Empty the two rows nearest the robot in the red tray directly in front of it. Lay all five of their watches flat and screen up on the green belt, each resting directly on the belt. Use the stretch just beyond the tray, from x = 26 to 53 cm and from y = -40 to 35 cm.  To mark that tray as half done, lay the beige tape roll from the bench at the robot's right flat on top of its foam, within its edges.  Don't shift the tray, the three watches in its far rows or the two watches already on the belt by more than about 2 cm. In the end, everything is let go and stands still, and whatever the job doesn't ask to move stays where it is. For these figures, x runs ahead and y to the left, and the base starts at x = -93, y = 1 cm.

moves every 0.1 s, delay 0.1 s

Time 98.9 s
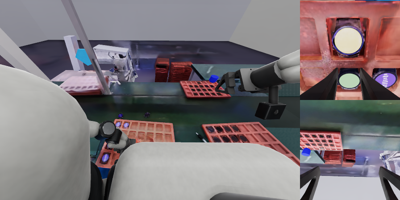C545 R575551314500582557400502497089e618552233 L467644284500600499400500509034e416524265

L501502500500500500495
L501500498500500500495
L502499499500500500492
L503499500500500500495
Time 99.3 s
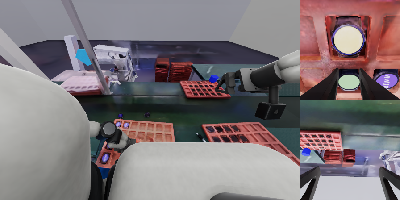C545 R575551314500582557400502497089e618552233 L467645284500600500400500509031e416525266

L501499500500500500495
L500500500500500500506
L500500500500500500514
L501499499500500500508
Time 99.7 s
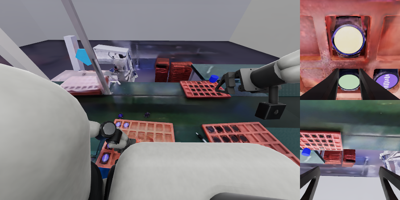C545 R575551314500582557400502497089e618552233 L467645285500600500400500509033e416525266

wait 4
L500500501
L501501502
L502501501
L501501502
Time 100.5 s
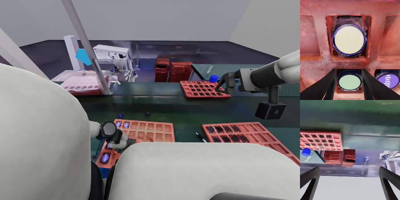C545 R575551314500582557400502497089e618552233 L468645285500600500400500509039e416525266

L501500502
L501500501
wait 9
L500499501500500500495
L500499501500500500495
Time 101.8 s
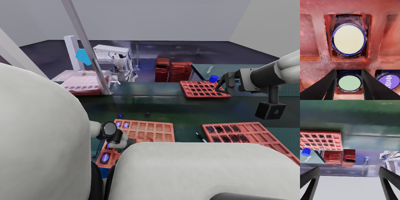C545 R575551314500582557400502497089e618552233 L468645285500600500400500509037e416526266

L500499500500500500492
L499499500500500500495
L499499500500500500495
L499497500500500500506
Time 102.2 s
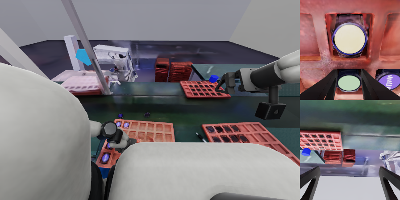C545 R575551314500582557400502497089e618552233 L468645285500600500400500509036e416526266

L499496500
L499494500
L498491500
L498488500
L498487500
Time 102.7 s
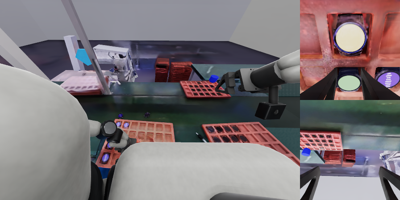C545 R575551314500582557400502497089e618552233 L468643285501600500400501510036e416524265

L498485504
L498483508
L499484522501498501500
L501487531501496501500
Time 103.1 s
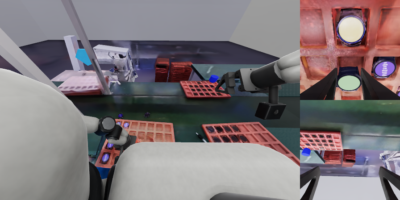C545 R575551314500582557400502497089e618552233 L469638289502600499400502508036e417522265

L501492535500494501500
L500497535499492501500
L502499534500491501500
L501501518499495501500
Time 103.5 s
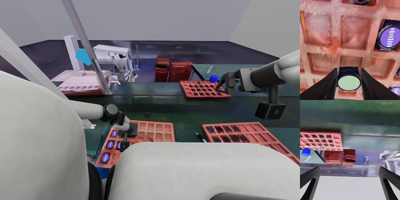C545 R575551314500582557400502497089e618552233 L470635303501600501400501498036e418522269

L501502517498494501500
L501502526499490501500
L502500535500489501500
L501502518499494500500
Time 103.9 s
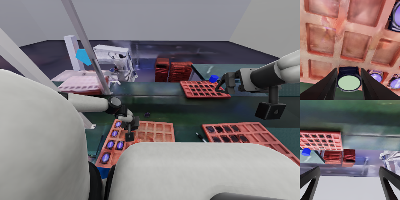C545 R575551314500582557400502497089e618552233 L472635316501600501401501485036e420525275

L501503518499493501500
L502502525499490501500
L503500536500489500500
L502501520499494500500
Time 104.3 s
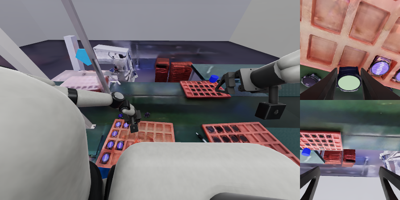C545 R575551314500582557400502497089e618552233 L474635328501600501404502472036e423529280

L500504517499494501500
L501504524498491501500
L502502535500490501500
L502501521500495500500
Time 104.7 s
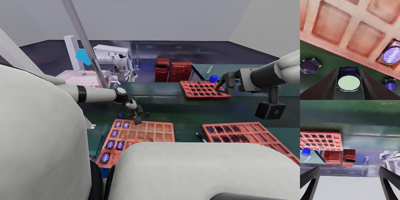C545 R575551314500582557400502497089e618552233 L474635339501600501408501462036e426533285

L502510515498497500500
L501516520498497501500
L502516523
L505511513499500500500
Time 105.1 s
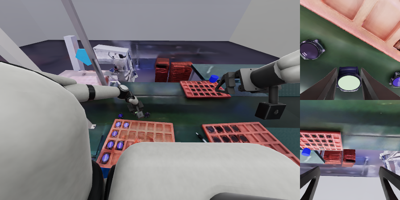C545 R575551314500582557400502497089e618552233 L476639349501600501410501457036e430538290

L501513504
L498516498
L497517497
L499513497
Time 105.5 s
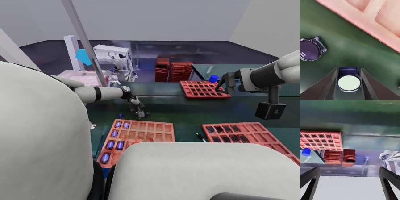C545 R575551314500582557400502497089e618552233 L476644350500600500410500457036e432541292

L500509499
L499505499
L499505499
L499505499
